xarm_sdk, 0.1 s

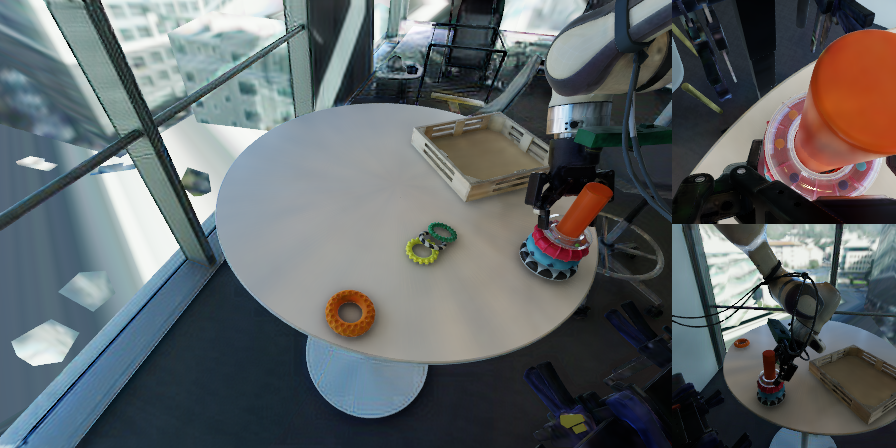R 441 -73 95, -52 23 -82, 40 92 0, 88. Camera 283 505 537, 61 -33 -72, -48 -88 0
arm.set_servo_cartesian([440.9, -72.7, 95.4, 179.7, -34.7, 156.6])
arm.set_gripper_position(846)

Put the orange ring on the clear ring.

arm.set_servo_cartesian([471.3, -84.0, 108.1, 179.8, -35.1, 156.6])
arm.set_gripper_position(850)
